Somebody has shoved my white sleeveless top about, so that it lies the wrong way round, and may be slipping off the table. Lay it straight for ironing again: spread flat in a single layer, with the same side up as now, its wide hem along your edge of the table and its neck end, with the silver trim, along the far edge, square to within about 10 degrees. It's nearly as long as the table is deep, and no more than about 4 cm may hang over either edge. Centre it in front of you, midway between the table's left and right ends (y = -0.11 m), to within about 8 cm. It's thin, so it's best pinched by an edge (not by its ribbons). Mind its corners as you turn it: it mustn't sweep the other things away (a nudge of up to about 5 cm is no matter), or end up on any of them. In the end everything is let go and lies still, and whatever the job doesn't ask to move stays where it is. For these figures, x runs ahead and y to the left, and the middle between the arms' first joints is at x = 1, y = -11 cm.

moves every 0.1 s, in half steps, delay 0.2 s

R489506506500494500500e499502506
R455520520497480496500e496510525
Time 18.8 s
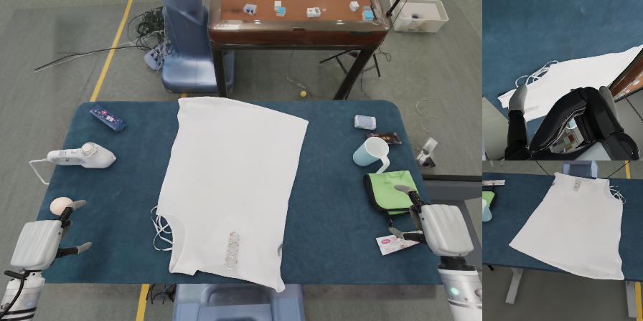C568 R599641270452575546503449586104e613571192 L392646263552575541490457590100e376573188

R408542534493462493500e489518553
R367562541488444488500e481524576
R346578539486430480500e468526595
R339588532487424470500e456526607
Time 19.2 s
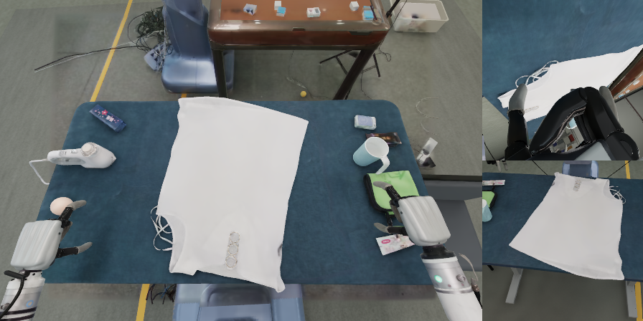C568 R583648276446579531480453586104e610574201 L392646263552575541490457590100e376573188

R350594524487422462500e442522609
R367592519490422455500e429516608
R397586524497428450500e422510599
R422572530502438451500e419506585
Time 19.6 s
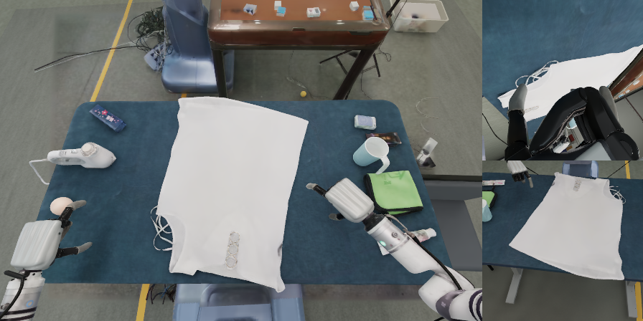C568 R553666281461592496428472564104e600578221 L392646263552575541490457590100e376573188

R447556533506450454500e424500568
R467536532508462464500e439498549
R481520521506478477500e462498527
R493510509502490489500e486498511
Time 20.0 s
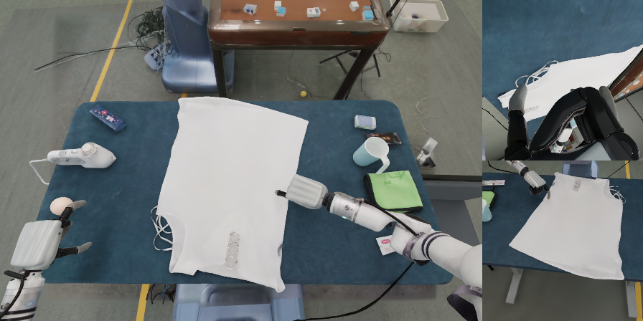C568 R540677288493599491405496532104e587579235 L392646263552575541490457590100e376573188

R500504500
hold
hold
hold
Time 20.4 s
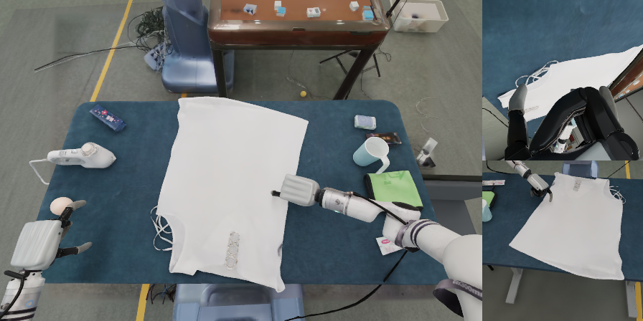C568 R540679289498600491404500528104e584579237 L392646263552575541490457590100e376573188

R498506502500500500476
R498514502500500500476
R498520498500500500471
R499520496500502500482
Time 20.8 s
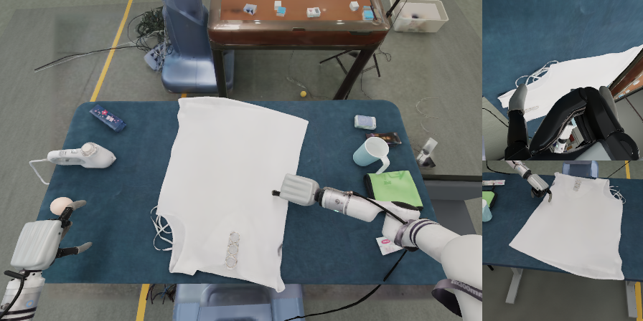C568 R539679289498600492404500528081e583580237 L392646263552575541490457590100e376573188

R500514498500500500493
R500512500500500500482
R502514500500500500481
R501514496500500500493
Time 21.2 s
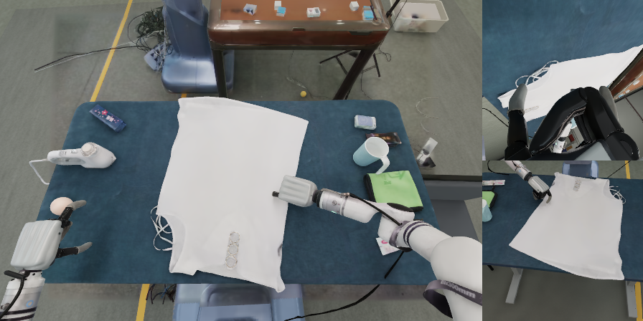C568 R539682289497600492404500529051e582583237 L392646263552575541490457590100e376573188

R502512498
R502510498
R502510498
R502510498
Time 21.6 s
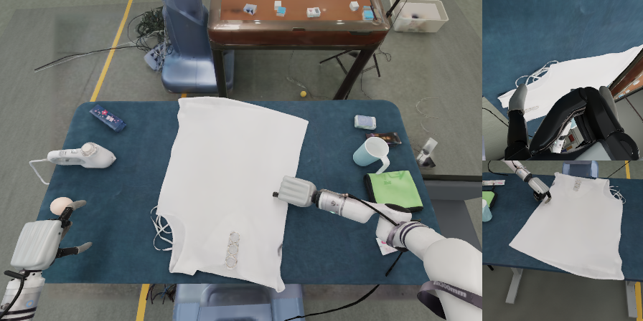C568 R539684289497600492404500529041e582586236 L392646263552575541490457590100e376573188

R501508496
R503508495
R505506495
R505506493
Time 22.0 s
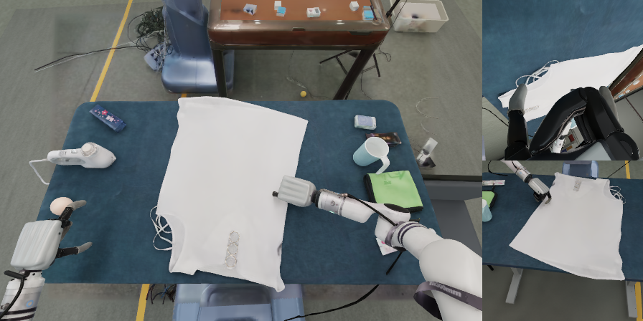C568 R539685290497600493404499529041e581587236 L392646263552575541490457590100e376573188

R505506493
R505506495
R503506495
R503506495
R503506495
R504504497
R504504497
R504504497
R504504497
R504504497
R504504497
R504504497
R504504497
R504506497498500498480
R504508497498500498480
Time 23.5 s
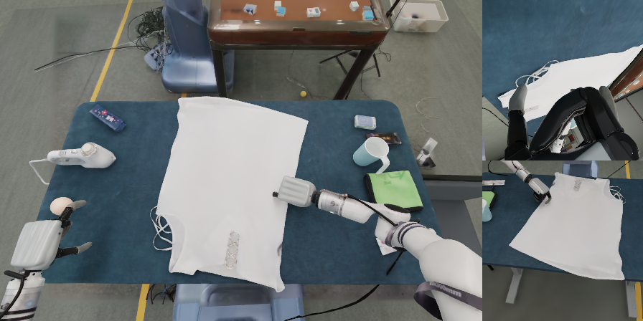C568 R539685289497600493404499529041e581587236 L392646263552575541490457590100e376573188

R504510497500500498480
R500508500500500500490
R498508500500500500490
R494506501500500500495
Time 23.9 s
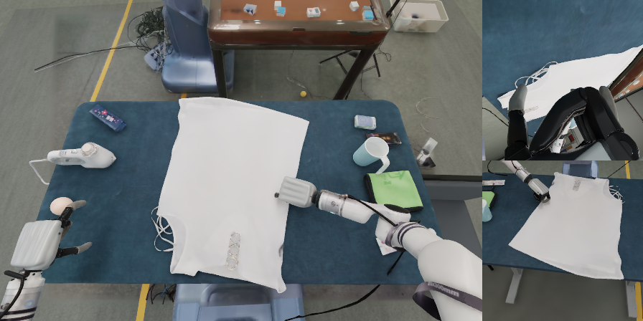C568 R540686289498600492404500529011e581588236 L392646263552575541490457590100e376573188

R496504499
R496504499
R496492499
R496482499
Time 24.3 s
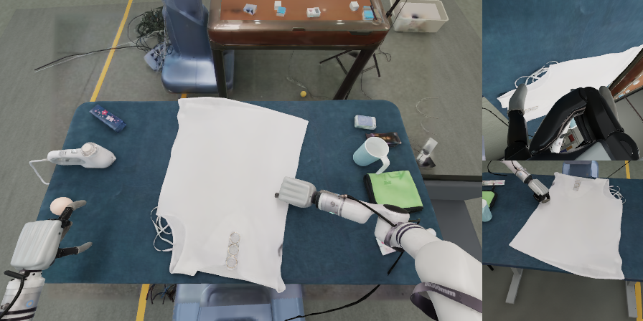C568 R540687289498600492404500529008e581588236 L392646263552575541490457590100e376573188

R496484501
R493488507
R492488510
R492488510
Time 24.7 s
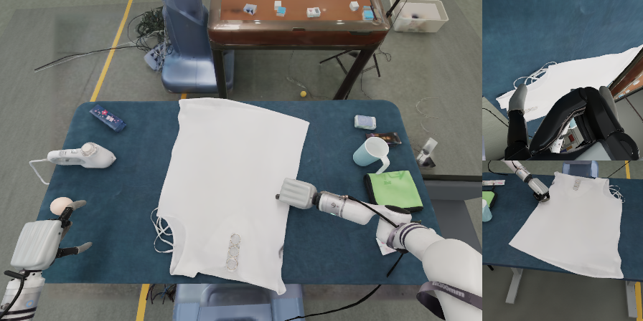C568 R540686288499600490404502529008e582586236 L392646263552575541490457590100e376573188

R492488510
R492488510
R491490508
R493492505
R496496503
hold
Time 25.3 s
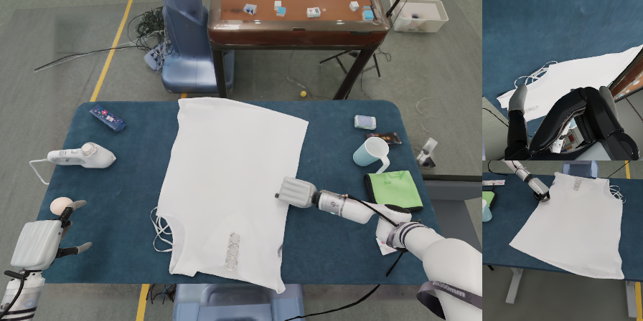C568 R540685288498600491404501529008e582586236 L392646263552575541490457590100e376573188

hold
hold
hold
R493498493500508500497
R487498482500516500497
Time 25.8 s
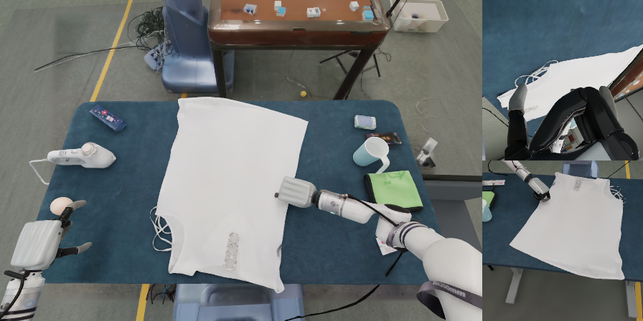C568 R539685289498600491404501529008e583585236 L392646263552575541490457590100e376573188

R480496467496526501497
R479496461494534501497
R471496458492536503497
R466500457490536504497
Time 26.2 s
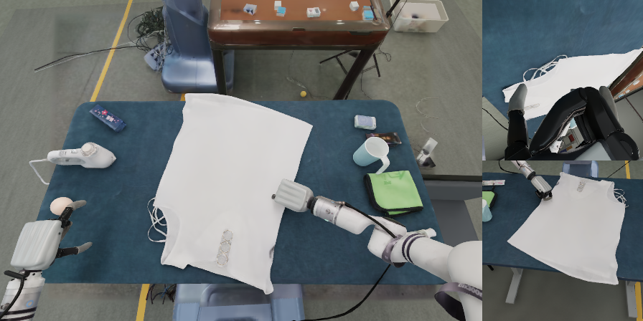C568 R536684285498600494408501540008e587582234 L392646263552575541490457590100e376573188

R460500456489536504497 L513502504496502503495
R454500455485536507497 L523506506495504505495
R448500458483536509497 L541510511491508506490
R451500466487536506497 L547514512487508506492
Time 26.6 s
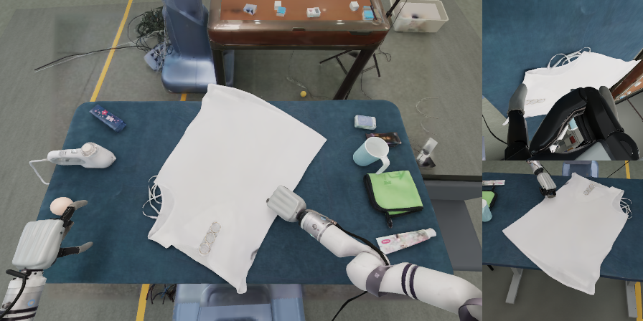C568 R531683279498600492420503560008e593586227 L393646264551576540491458590099e376572189

R450500470489534506497 L553514515487510506490
R450502470489532504497 L551514514487510508494
R448502479490532504497 L551514514487508508490
R444498483491532506497 L551514516487508506493
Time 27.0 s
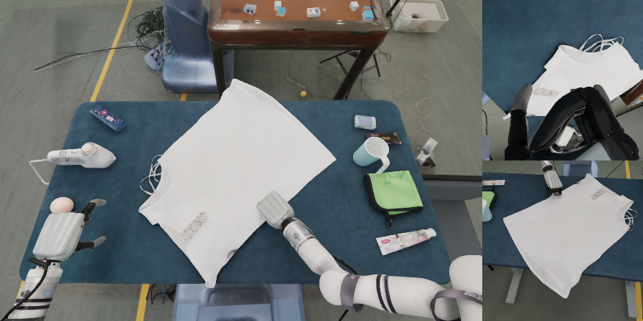C568 R521683273492599485437506578008e586592230 L402649266548582530499466594084e376570194

R443498489489530506497 L553516515487510506490
R444498493489530506497 L551518516489510506493
R443498500491532506497 L551518516489508506490
R444498504491532506497 L553520513487508506494
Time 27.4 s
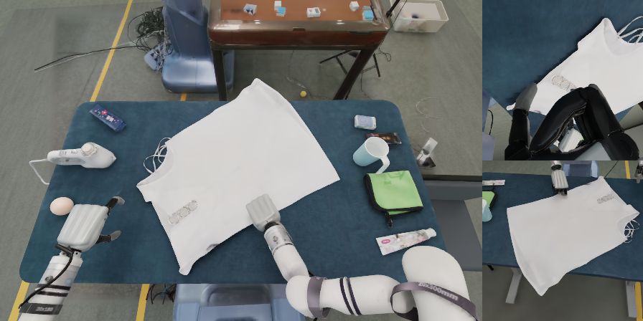C568 R511683270485597481456511589008e574599233 L411653269544588520507475596071e377569200

R443500508489530506497 L555520513487510506491
R441500510489530508497 L553522513489510506493
R440500514489530508497 L551524516489508506489
R438500517489530508497e415492511 L551526514489508506493
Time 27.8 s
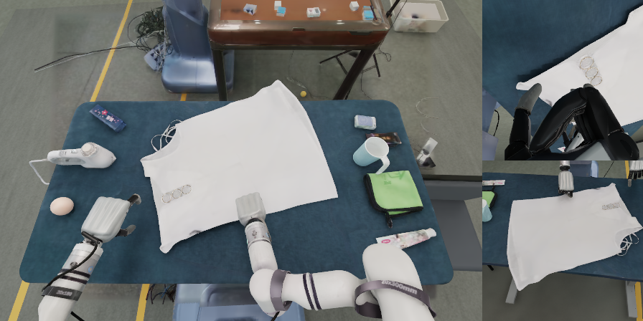C568 R501683272477595479476515596008e559604235 L421657271539592510514484598057e380570208

R437500523489532508497e411480513 L553526513489508504493
R444500526491528508497 L548526510489508504500
R462500517495516505497 L532518507492506503500
R470500513495512505497 L523516506496504503500
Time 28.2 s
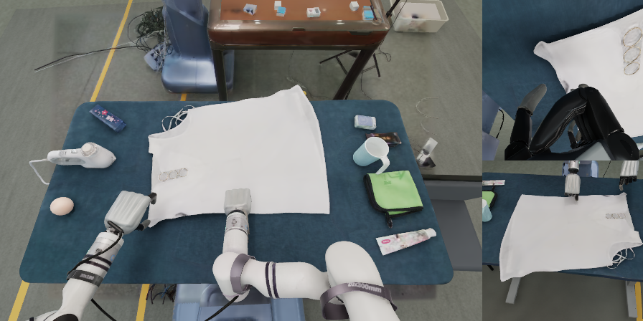C568 R488683277466592479499522598008e542602236 L431663274534594499520493598043e385573216

R468502514495514505497e452472506 L519516507496502503500
R468500514495512505497e450468507 L521516506496504503500
R476500512496508503497 L517514505496504503500
R482500513498508502497 L513512504
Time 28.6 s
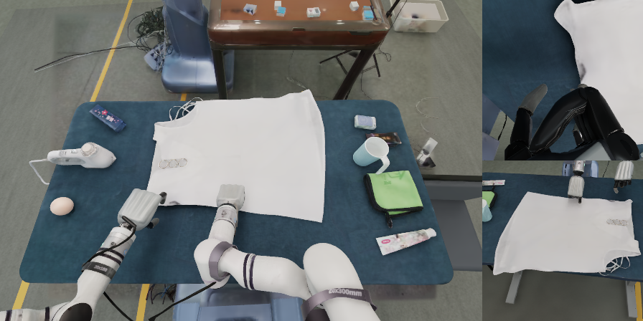C568 R483683280462590480507525597008e533600236 L434666275532595496522496597043e387575220

R483500509498506502497 L511508502498502500500
R485500507498504502497e474480502 L509508503
R485500507498504502497e474476502 L509508503498500500500
R485500509498504500497 L509510503496500503500
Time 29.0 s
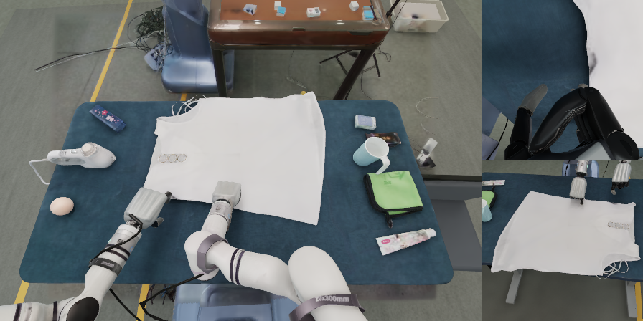C568 R480683282459589481513526596008e527597236 L436668276531595494524498597043e389576222

R488500510 L509508503
R492500503 L507504503
R496500501
hold
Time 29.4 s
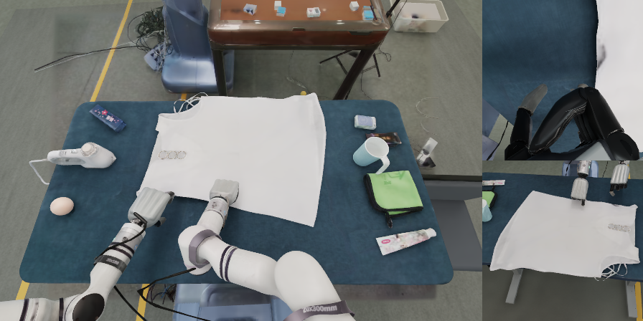C568 R478682284459589481515527595008e523594235 L438670276530595492524500597043e390577224

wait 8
R500502500500502502514
R500502500500502502514
R500496500500500500526
R502488498500500500520
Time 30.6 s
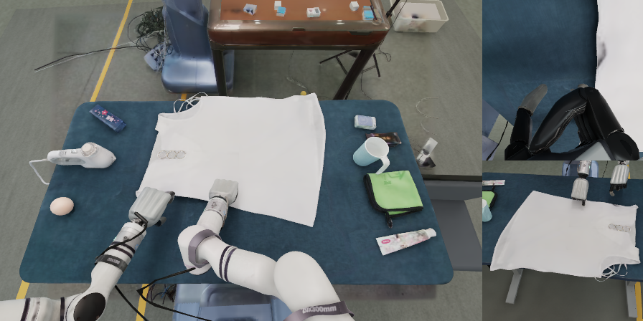C568 R477683284458589481515527595011e523594236 L438670276530595492524500597043e391577224

R524472496502498500513e529472529
R546462494504494497506e554464541
R568468494507490493505
R570474492507490495500
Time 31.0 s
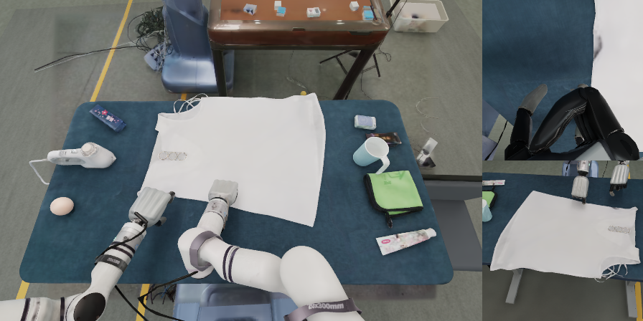C568 R478679283458588481513527595027e527592238 L438670276530595492524500597043e391577224

R573482489507490495505
R574484491508490497500
R573486489506490497500 L514502500
R573486489507490495500 L529502501
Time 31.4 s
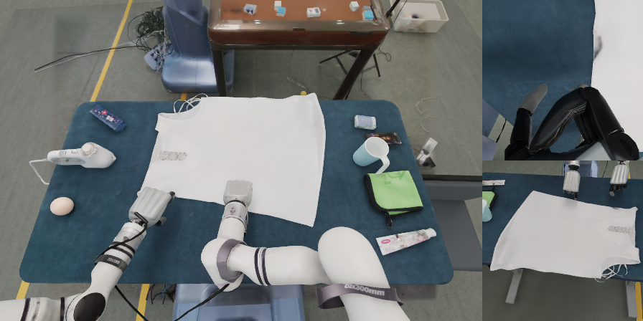C568 R491674280462591482506522597029e540587244 L438670276530595492524500597043e391577224

R573488489507490495500 L549500504
R573490487507488495500 L562500504
R575490489507490495505 L569500502500502500500
R575490489508490497505 L567502501
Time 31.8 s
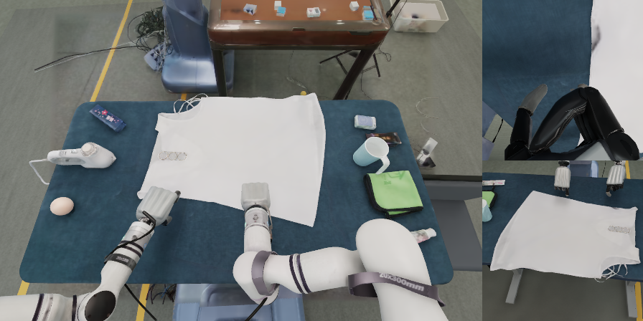C568 R506671278466592483497517598030e555584245 L445670277529595493524500597043e396581228

R575492487506490497500 L567500501
R575494485505488495500 L565500503
R571494486505488495500 L565500503502498500500
R573494485506490497500 L565502503
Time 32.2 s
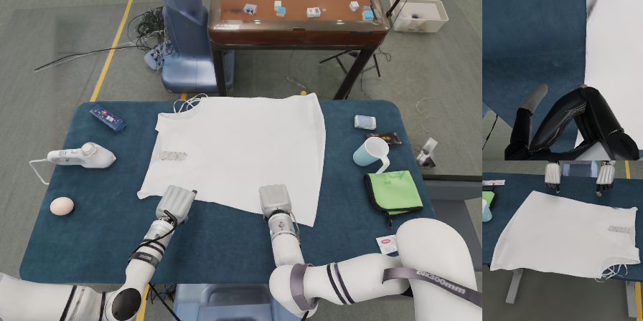C568 R518669276469594484490513599031e567581244 L457670277528596492525501597043e403585232

R573494485506490497500 L567504501500500500500
R574496483505488495500e555472478 L563502503
R572496483505488495505e553470477 L563504503500500502500
R574496483505488495505 L563506503
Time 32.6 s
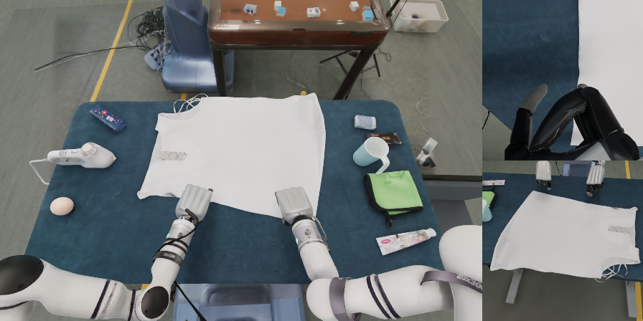C568 R532668273472595486482509598031e579577240 L469671278528596493524500597043e414591236

R574496483506490497505 L565508501
R574496483506490497500 L563510501
R574498483505490495500 L561512502
R568498484505490495500 L557514500500500502500
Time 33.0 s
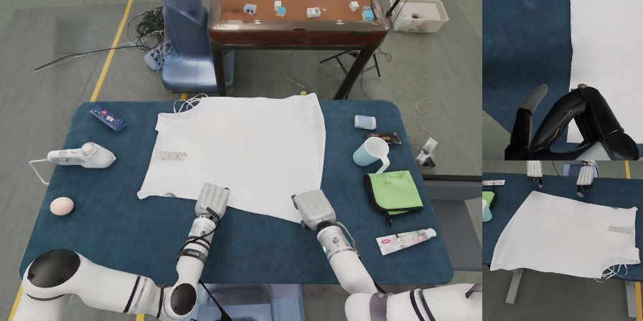C568 R545667270475596488473505596033e590571234 L481672279527596493524500597043e425595238

R549500490503494495500 L536510500
R539500491504496497500 L530512499
R535498492504494499500 L525514502
R541500491502496498500 L528514499e537498502
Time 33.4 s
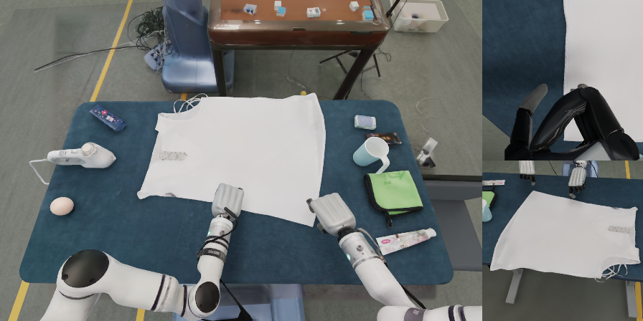C568 R556666268478597490467502594033e598567227 L491675280526596494524500597043e435598238

R534500494502496498500 L522512500e535494504
R526500496 L514508502
R521502494502498498500 L510508500
R519502495 L510510498
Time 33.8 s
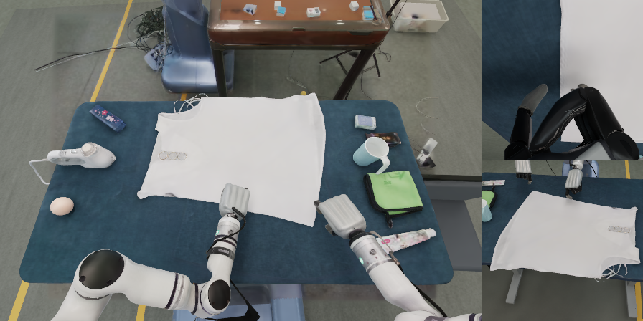C568 R561666267479597491464501593033e600565224 L495677280526596493524500597043e440598238

R519500495502500498500 L510510498
R522500496502498498500 L510510498e525494502
R520500497 L508508501e525490504
R516500497 L504502501
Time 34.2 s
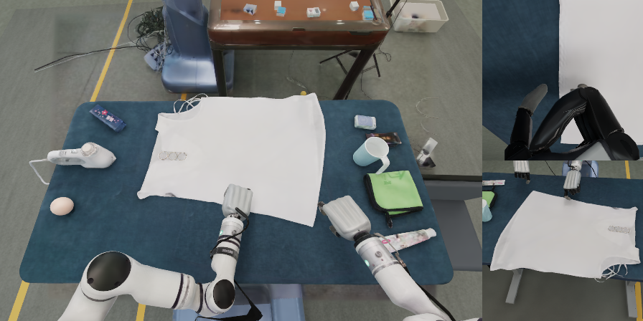C568 R564666266480598492462500593033e602564223 L497679280526596493524500597043e443599238

R508500497
R504502499
R504502497
R504502497
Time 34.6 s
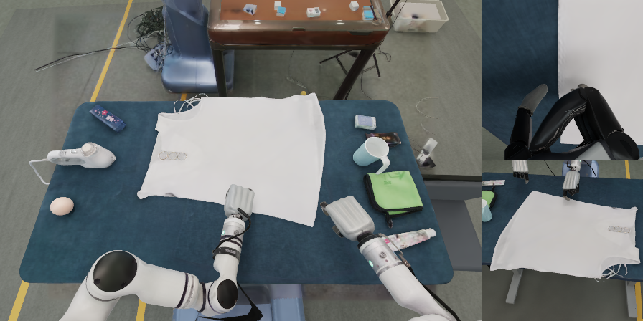C568 R566666266481598492461500592033e602564222 L498679280526596493524500597043e445598238

hold
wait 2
L500510500
L500518498
L501524496
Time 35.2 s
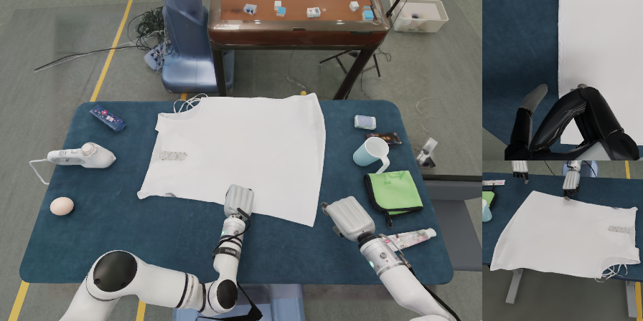C568 R566666266481598492462500592033e602564222 L498679280526596494524500597043e445598238

L501524496500500502500e519506495
L502520498e520500497
L502512500
L502508500500500500494
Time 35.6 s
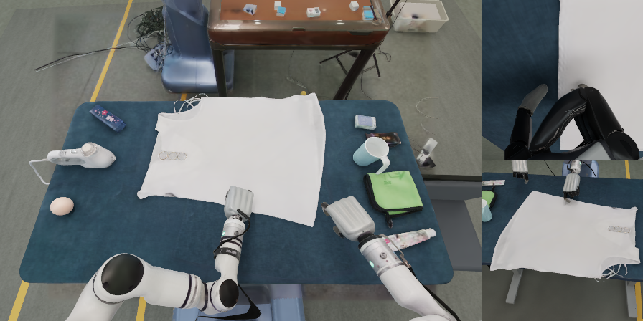C568 R566666266481598492462500592033e602564222 L498683280526596494524500597043e447599237

L502508498500500500494
L501510496498500500483
L501510494498500500486e513492502
L501512494498500500482e515492504
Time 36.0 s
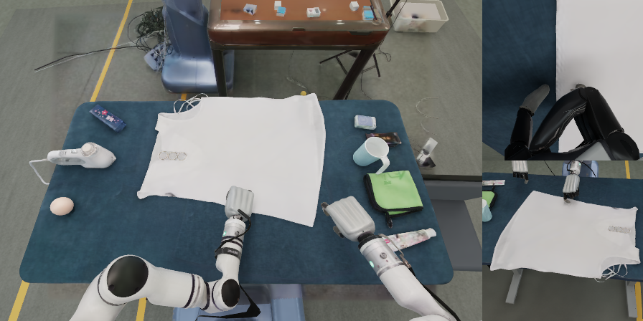C568 R566666266481598492462500592033e602564222 L498685280525597495524499597033e449599237

L499512496498502500489
L499512496498502500490
L502510498498500500495
L501510496
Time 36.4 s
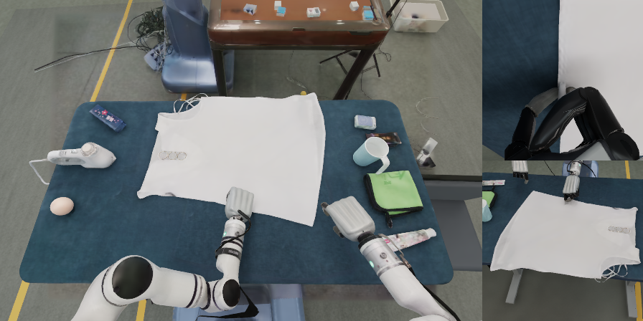C568 R566666266481598492462500592033e602564222 L498686280525597495524499597008e451599237

L501508494
L499498492
L499488492
L501490494e508482509
